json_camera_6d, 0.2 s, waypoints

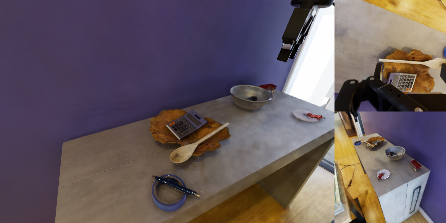R 300 -131 412, -10 87 49, -68 30 -67, 85. Camera 446, -2 -85 -53
{"arm": {"position": [0.300, -0.131, 0.412], "rotation": [0.725, 0.399, -0.561, -0.681, 0.298, -0.669], "gripper": 0.085}}

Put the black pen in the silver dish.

{"arm": {"position": [0.257, -0.106, 0.413], "rotation": [0.756, 0.375, -0.537, -0.650, 0.329, -0.685], "gripper": 0.079}}
